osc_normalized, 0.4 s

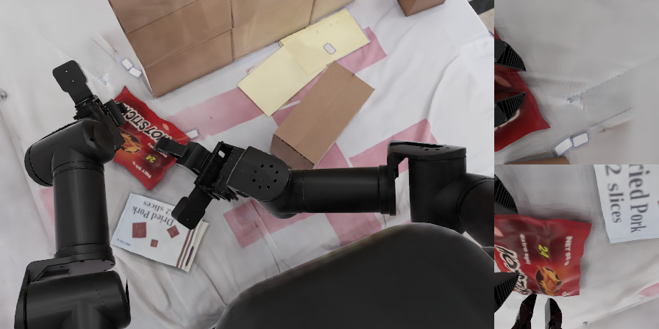R 454 74 46, 60 42 -68, 56 39 73, 64. L 610 169 41, 51 3 -86, 8 -100 1, 24. Camera 152 29 976, 21 -10 -97, -44 -90 0

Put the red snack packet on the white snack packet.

[-0.001, 0.000, 0.001, -0.003, 0.000, 0.004, -0.37, -0.001, 0.000, -0.002, 0.000, 0.000, 0.000, 0.49]
